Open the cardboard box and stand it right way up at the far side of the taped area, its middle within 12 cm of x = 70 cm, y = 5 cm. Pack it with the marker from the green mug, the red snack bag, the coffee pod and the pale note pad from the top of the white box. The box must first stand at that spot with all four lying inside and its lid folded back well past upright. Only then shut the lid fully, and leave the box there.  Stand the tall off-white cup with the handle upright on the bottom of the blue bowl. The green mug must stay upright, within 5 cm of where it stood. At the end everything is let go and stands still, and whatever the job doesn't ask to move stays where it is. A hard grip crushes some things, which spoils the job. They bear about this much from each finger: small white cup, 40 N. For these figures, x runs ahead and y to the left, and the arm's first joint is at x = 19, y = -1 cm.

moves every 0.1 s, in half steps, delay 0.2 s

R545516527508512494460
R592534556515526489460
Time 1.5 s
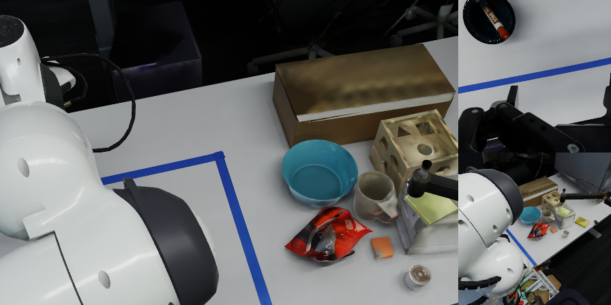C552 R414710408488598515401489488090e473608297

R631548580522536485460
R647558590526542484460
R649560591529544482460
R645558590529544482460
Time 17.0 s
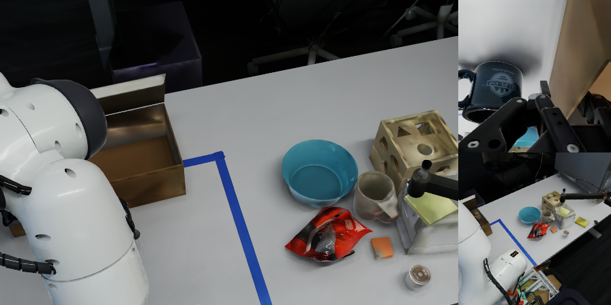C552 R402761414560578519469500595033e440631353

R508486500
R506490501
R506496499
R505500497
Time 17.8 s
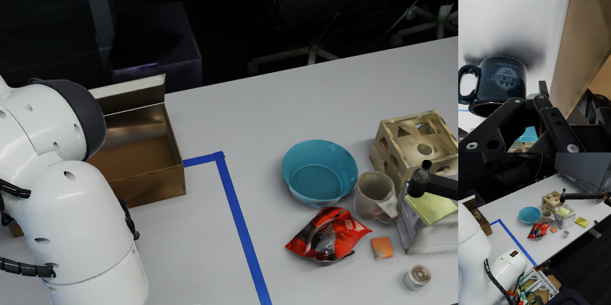C552 R404758413562577519471500596035e440630351

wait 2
R500448502488484497500
R502396500479468495500
R517356525478450499466
R531336544482440506466
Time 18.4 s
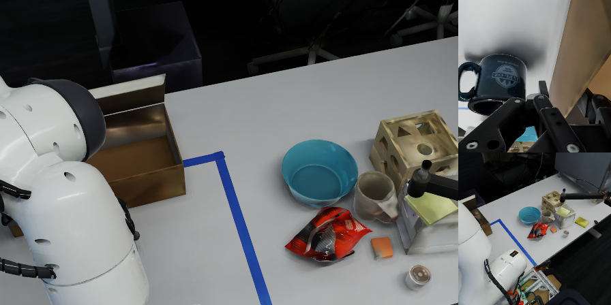C552 R403756413561577519467503594035e441628349

R551344570490434516468
R559362588495430523478
R544394603495442519487
R521418610497456512500
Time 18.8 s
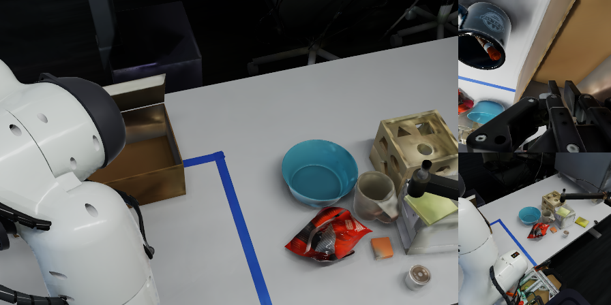C552 R405733422551581529440508580009e450618338

R491440619495460505500
R465454630493460503500
R454468645492456500500
R451480657490452500500
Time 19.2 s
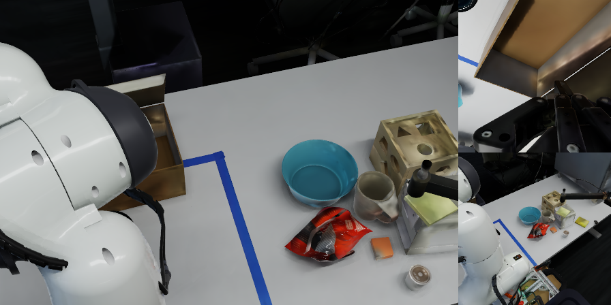C552 R410718438537584540422505563000e458613331

R452504668490450498500
R452522676493448496500
R454546678495444495500
R454560678497442493500
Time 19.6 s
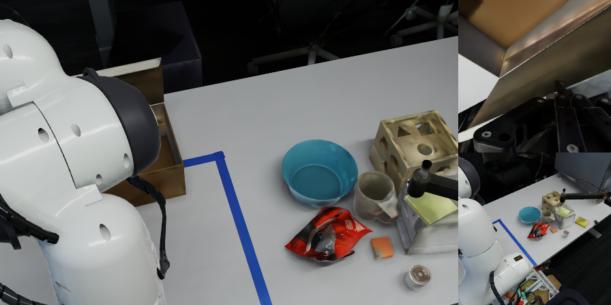C552 R405711456528585544410508542000e458616339

R460582671502440490500
R463596666505438489500
R468614653505436489500
R473624642507436487500
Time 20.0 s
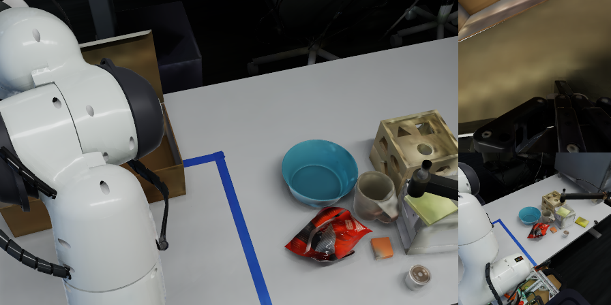C552 R400718477517585550402511514000e456625354

R481596607506454491500e491596584
R486564575505474495500e489568555
R489530547505488497500
R487508530504494499500
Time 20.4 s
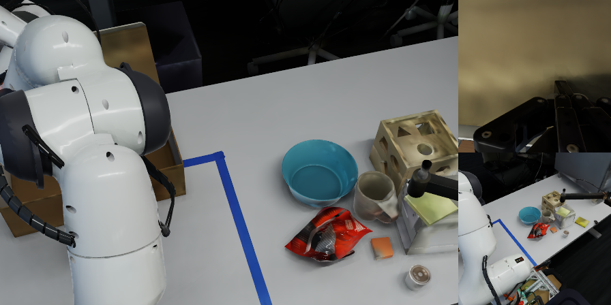C552 R398732493507584554402516486000e456637366

R489504522
R493508519
R498514516
R501516515
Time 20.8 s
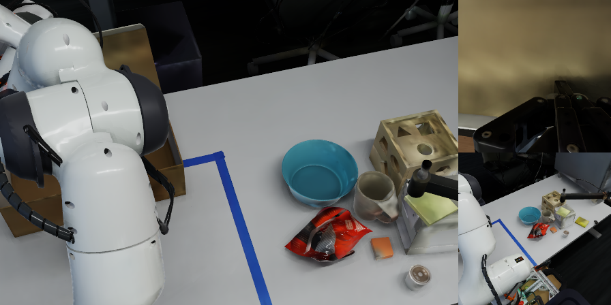C552 R396733496505583556403517483000e455640369

R500512510
R501506506
hold
R500496500
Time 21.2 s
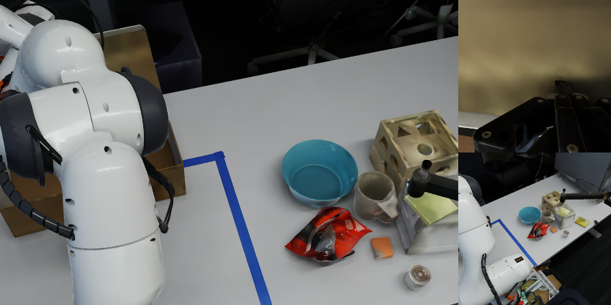C552 R396735498505583556403517483000e455642370

R500494498
R501496496
R501498496
R501498494
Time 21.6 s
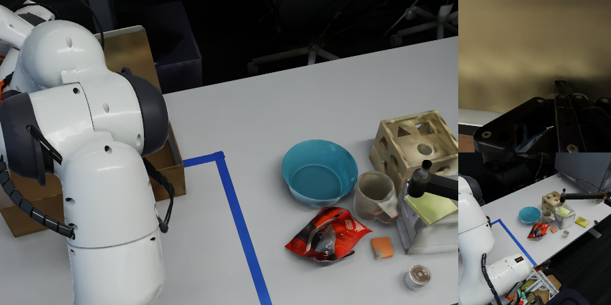C552 R396735498505583556403517483000e455642370

R501498494
R501498494
R501498494
R501498494
R501498494
R501498494
R501498494
R501498494
R501500494
R501500496
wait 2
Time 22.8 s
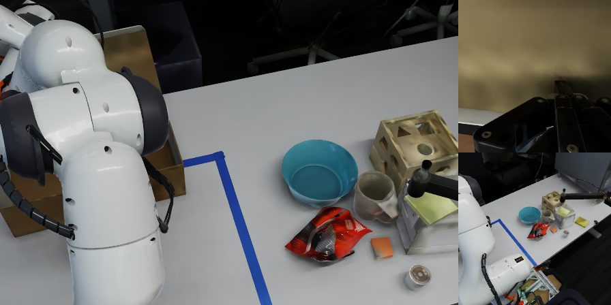C552 R396735498505583556403517483000e455642370

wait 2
R515482452
R529464404
R547452361497496497500
R562448332493494496500
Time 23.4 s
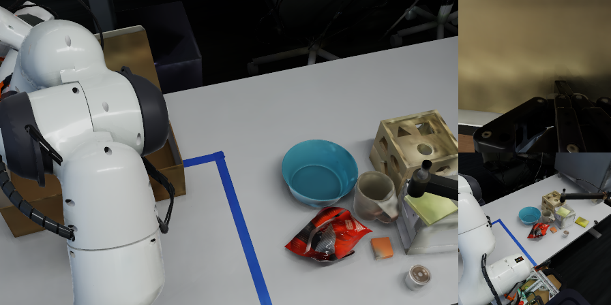C552 R396734496504583556403517483000e456639368

R576462318487486495531
R583482312481480493531
R590506311471470491529
R590520318465462490520
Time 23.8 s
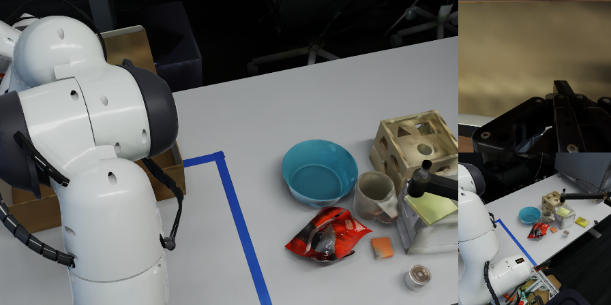C552 R402729475503584554404518478007e461625355

R588528326463454489511
R584530333463452489500
R581530338465450490500
R578526342467450490500
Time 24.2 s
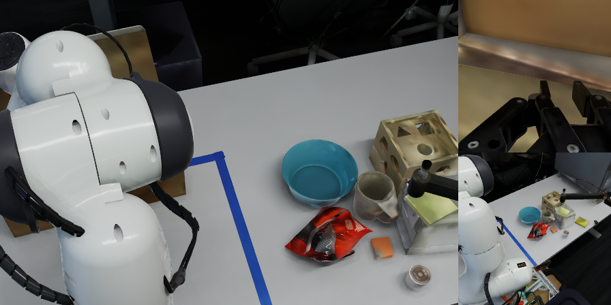C552 R415733448499593537411516458032e466615338

R578524344465448490500
R576522343466448488500
R574520345465448490500
R571520346465450492500
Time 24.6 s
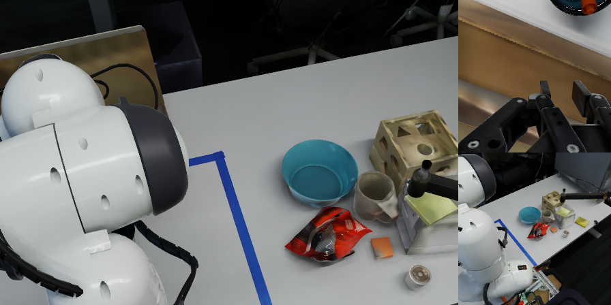C552 R427741424497598518424510436031e465610324

R545506396476464496500
R515492444487478501500
R494484482495486503500
R482482498497492505500
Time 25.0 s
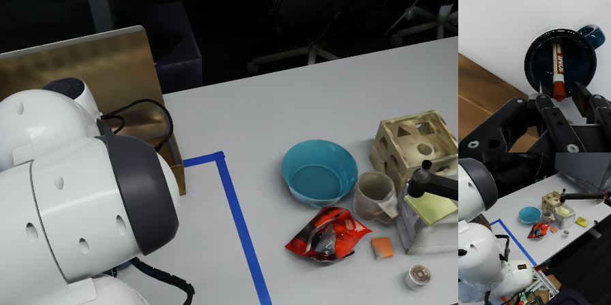C552 R439746403502600502439502421031e464608313

R480482506497494505500
R480484506497494505500
R482484508499496506500
R486488509
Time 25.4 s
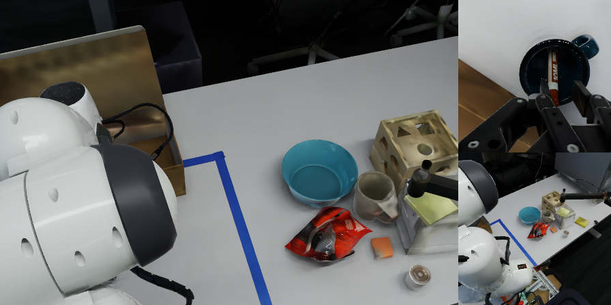C552 R440746400502600501441502419031e464608311

R492492508
R497498503
hold
hold
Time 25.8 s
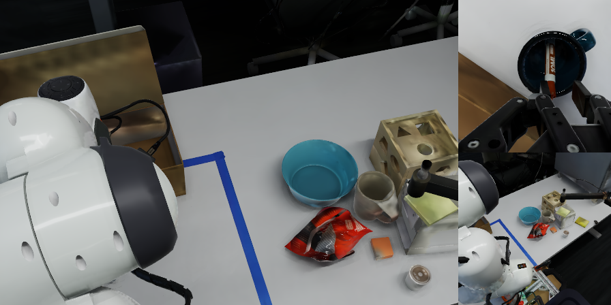C552 R438744401500600500443500418031e464608310

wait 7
R498532501500504500500
R497560503500510500500
R496586507500514500500
R495602511502516499500
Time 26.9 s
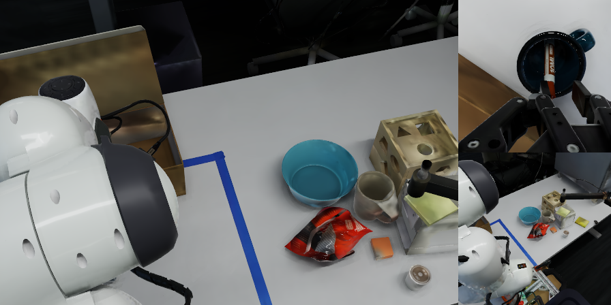C552 R438745401500600499442499418031e464608312

R497598512502512499500
R495586511502508500500
R495570513504506501500
R494556515504504501500
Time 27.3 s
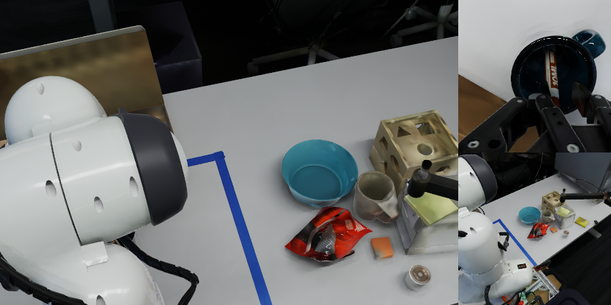C552 R438758400500600498438499422031e466610324

R496542518506502501500
R496532518506502501500
R495524519506502501500
R494518517506502499500
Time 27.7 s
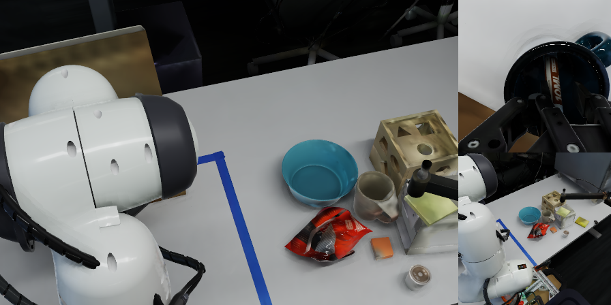C552 R438766400500600497437498423031e467612333

R494510517506502499500
R492506517506502501500
R490502514506502501500
R490500514506500501500
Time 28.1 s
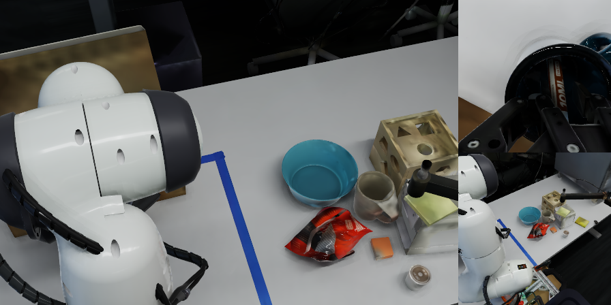C552 R438769400501600497436498423031e468614337

R492502515506500501469
R493502511504500501469
R496504507504500501471
R499502504502500500481
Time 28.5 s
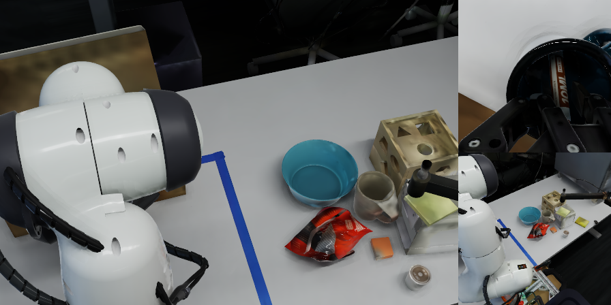C552 R437769401500600499436499423024e468614337

R500502502502500500483
R500502502500500500483
R500502500500500500483
R495456505
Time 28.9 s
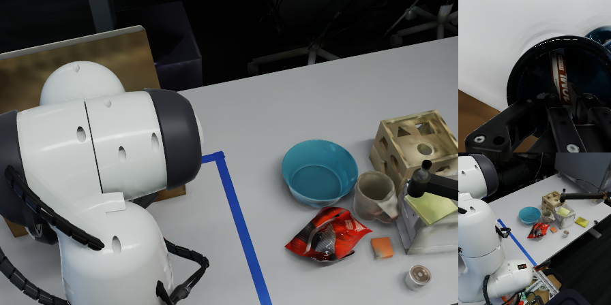C552 R437769402500600500436500423017e468614337

R488408509
R483364512
R486330509
R486318505
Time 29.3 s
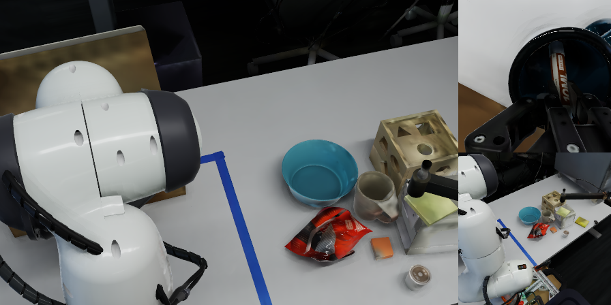C552 R435765404499600500435499424017e467613334

R485318501
R451360523490502491490
R419402549481508485490
R389456579474516481490
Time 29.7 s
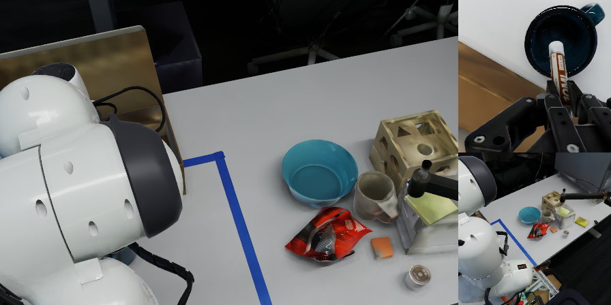C552 R433741410501600501434502424017e465609319

R371496603468520480490
R361526619463524481490
R362540626461526481490
R396536595468520486490
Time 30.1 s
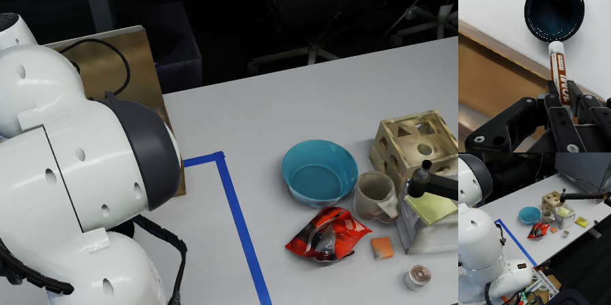C552 R419730420512599495430504429017e463612329

R410558588476518488490
R424574577478516489490
R445600549482510490490
R461624526485506492490
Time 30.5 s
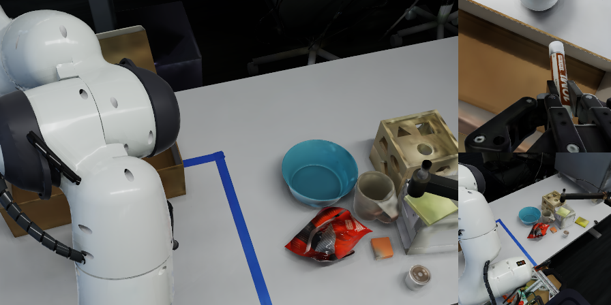C552 R404740435517597481423501436017e460628358

R478636507489502495490
R487636501492502498490
R487612501
R487588501e475550521
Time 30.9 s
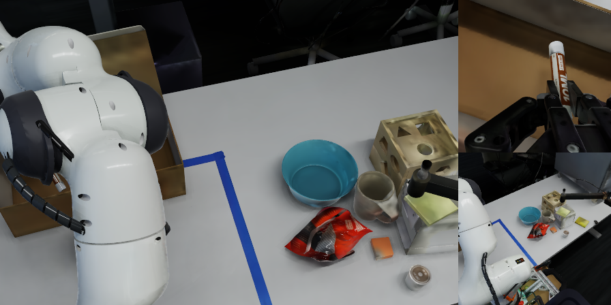C552 R400761439520595475421501439017e454644372

R487558503e477534511
R485536503
R486520499
R489516495
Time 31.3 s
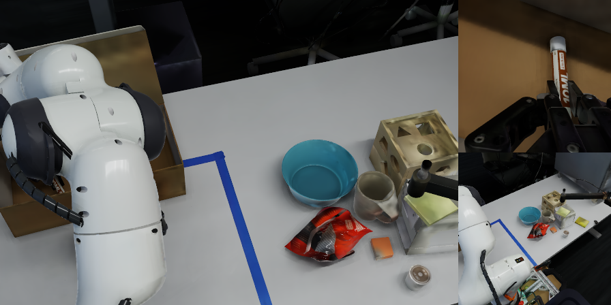C552 R400777440520595474420501440017e452653376

R489512493
R491508494
R491502494498498501523
R491496494498498501523
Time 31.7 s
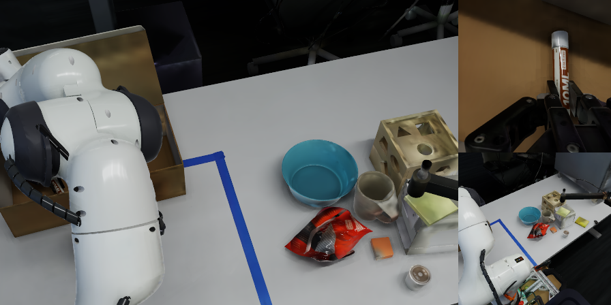C552 R400780440520595475420501440017e451655377

R491494494498498501523
R491492496498498501516
R491488496498498500507
R490486498
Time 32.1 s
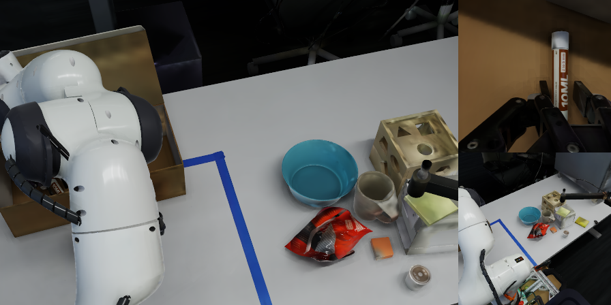C552 R400781440520595474420500440037e451656377

R495488497
R499490494
R504492493
R506492493
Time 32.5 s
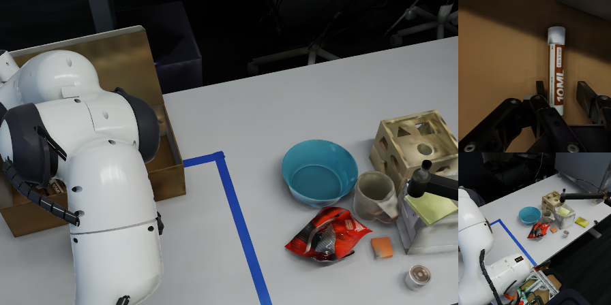C552 R398781440520595475421501439040e450656377

R504494493
R501494494
R501496496
R500496498
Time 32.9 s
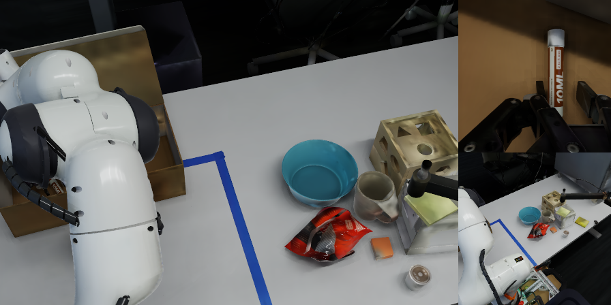C552 R398780440520594474421500439040e450656377

hold
hold
hold
hold
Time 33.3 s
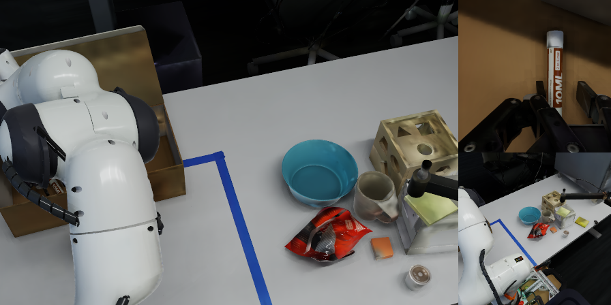C552 R398780440520594473421500439040e450656377

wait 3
R502448499
R502394499
R500346498
R500318498
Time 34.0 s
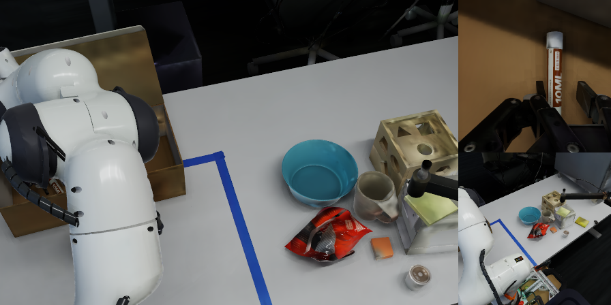C552 R398778440521594473421500439040e450654376

R525320489501502502540
R553336486499504504540
R604388475499508504540
R644434466497510503539
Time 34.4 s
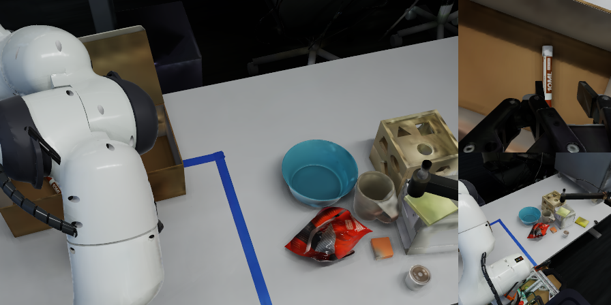C552 R399751440521594474420501439046e452642369

R670472458497512503530
R677492453497512503522
R673498454501514506513
R668498457503514505505
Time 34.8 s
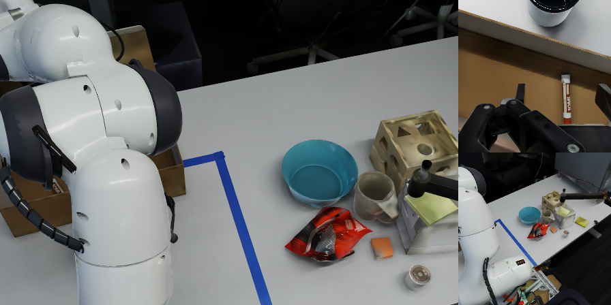C552 R419738438519594470417499444081e462630361

R668496459505512505500
R667494461505512503500
R665494461505512503500
R665494463505512503500
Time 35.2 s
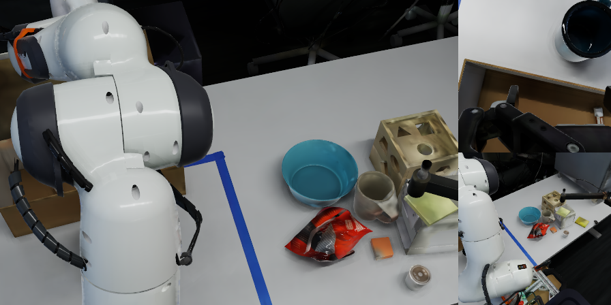C552 R446737432515593466413496451090e471622353

R662496466507512504500
R662496468507512504500
R661496470505512503500
R661496472505512503500
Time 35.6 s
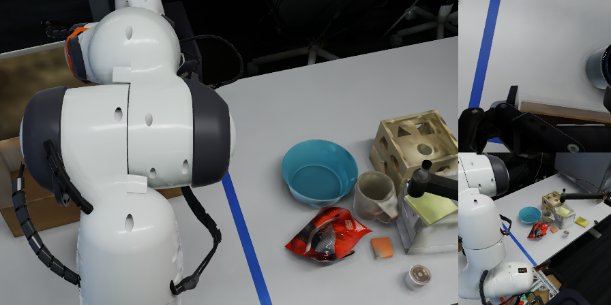C552 R473735426511593464410494457090e476617344

R660498474505512503500
R660500476505512503500
R661500478505510503500
R665502481506508501500
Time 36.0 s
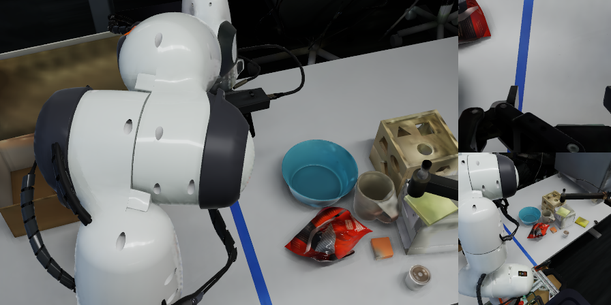C552 R502732420506593463406492466090e482615339

R667502488506506499500
R672504495507502497500
R676510502507498497500
R681516508507494496500
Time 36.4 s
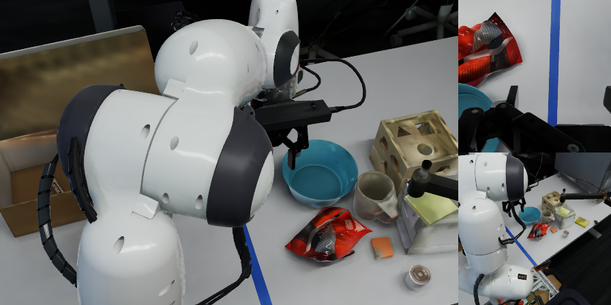C552 R523731415501593463405490471090e487615338

R686526513507490496500
R691530516508486494500e560542549
R693536519510482492500e564548550
R694538523510478492500
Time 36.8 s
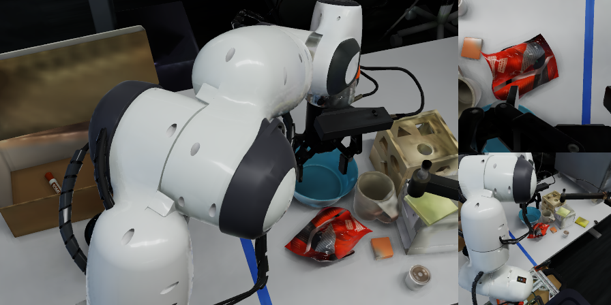C552 R548730411500594467405490470090e493617339

R691540526512476491500
R693542527512474491500
R697544526514472491500
R698544524514472493500
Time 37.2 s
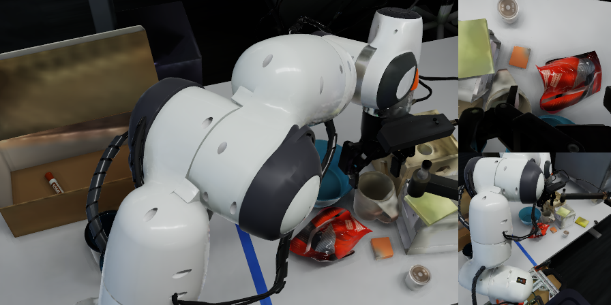C552 R575732411504596473408493462090e501622343

R646540524510480494500
R590534527505486495500
R544530533503492497500
R521522534503494497500
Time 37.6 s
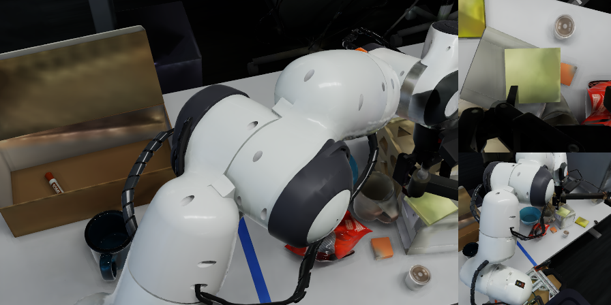C552 R599735410509597479412498452090e510628346

R516520528503496497500
R513520522
R514520518
R512516511
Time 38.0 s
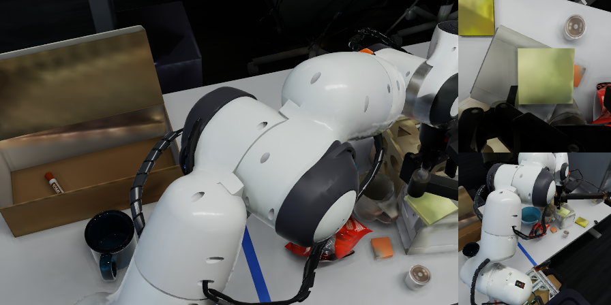C552 R601736412510597480413499450090e512631347

R509508504
R509502498
R505496495
R501494494
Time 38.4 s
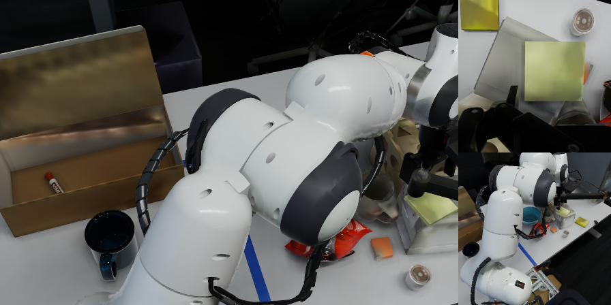C552 R602738415511598481414499450090e514633349

R499496498
R497498497
R494498499
R497498497
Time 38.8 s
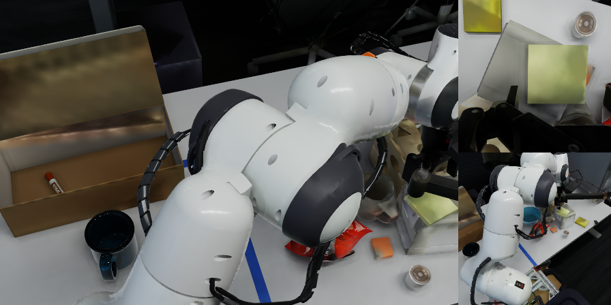C552 R603738414511597481414500449090e514633348

R497498497
R497498497
R497498497
R497498497
R497498497
R497498497
R497498497
R497498497
R497498497
R497500497
R497500497
R497500497
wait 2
